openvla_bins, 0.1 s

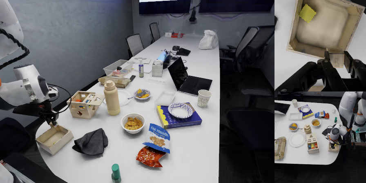R -485 178 764, 2 84 55, -98 -10 19, 29. Camera 649, -4 -85 -53

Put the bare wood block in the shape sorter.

132 116 132 129 145 139 0
